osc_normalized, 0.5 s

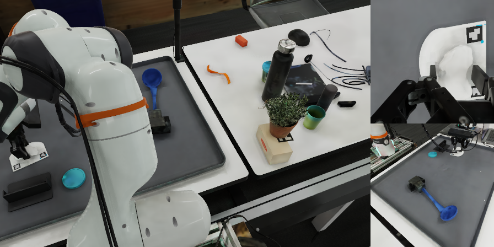R 522 311 25, -1 0 -100, -100 -4 1, 52. Camera -207 -11 869, 60 -22 -77, -34 -94 0

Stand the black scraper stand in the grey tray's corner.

[-0.198, 0.000, 0.362, 0.009, -0.003, -0.003, -0.40]
